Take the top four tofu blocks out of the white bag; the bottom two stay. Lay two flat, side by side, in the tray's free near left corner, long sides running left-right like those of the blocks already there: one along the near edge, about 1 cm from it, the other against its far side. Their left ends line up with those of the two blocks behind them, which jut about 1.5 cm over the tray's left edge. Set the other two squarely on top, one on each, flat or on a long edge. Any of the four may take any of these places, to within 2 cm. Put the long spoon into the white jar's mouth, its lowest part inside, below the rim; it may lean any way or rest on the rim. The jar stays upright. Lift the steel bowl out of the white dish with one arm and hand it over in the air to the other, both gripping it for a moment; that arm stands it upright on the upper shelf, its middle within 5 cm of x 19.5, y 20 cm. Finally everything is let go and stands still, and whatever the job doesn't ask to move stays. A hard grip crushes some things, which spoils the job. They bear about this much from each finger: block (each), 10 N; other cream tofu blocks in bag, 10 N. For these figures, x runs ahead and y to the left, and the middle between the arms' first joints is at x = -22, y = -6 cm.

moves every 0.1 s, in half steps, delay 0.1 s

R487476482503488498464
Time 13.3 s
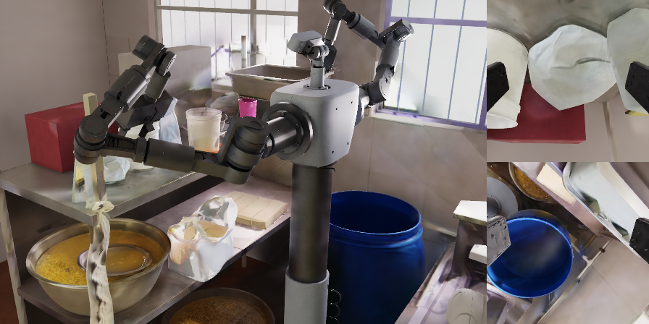C520 R576607792478596515496484599094e654562812 L407621631454582534443502418094e405588547

R476450463507476493464 L501496504
R471442457510474490483 L501496504
R472444458510474490500
R472444458509474491500
R471444457509474491500
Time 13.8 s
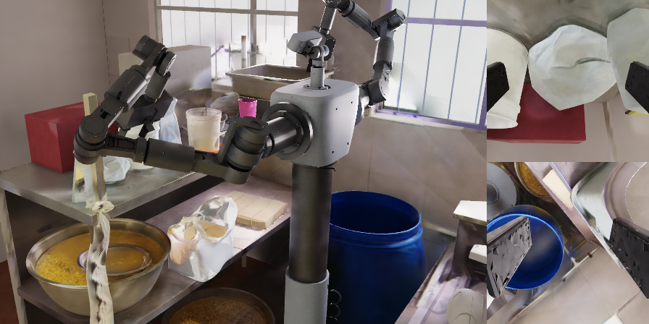C520 R569593783479596517475478594060e643550808 L407621631454582534443502418094e405588547

R471444457510474490500
R472446458510474490500
R485470476506486495500
R500494493
hold
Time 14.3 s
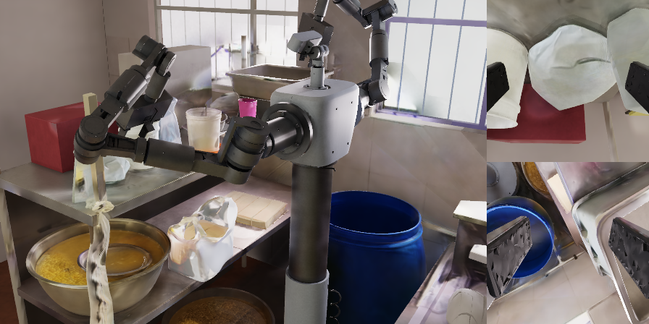C520 R563581774480596519456474586060e631539802 L407621631454582534443502418094e405588547

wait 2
R492502499500496497500e489496498
R467504502502490496500e469490498
R435508503505482494500e444484494
R405516502509474491500e417482491
R382528504510468490500e396484489
